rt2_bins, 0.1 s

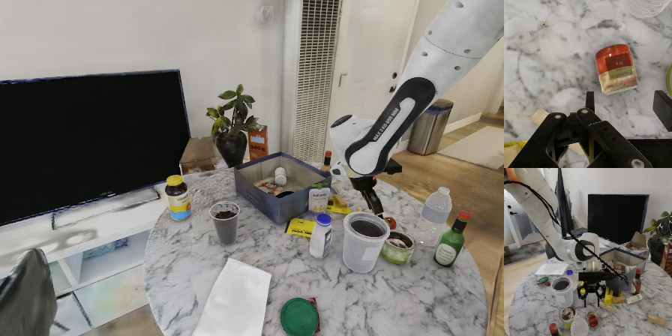R 461 -149 72, -36 -26 -89, -67 74 6, 61. Camera 264 596 583, 65 -61 -46, -69 -72 -2

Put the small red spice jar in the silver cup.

0 126 127 123 131 129 134 80
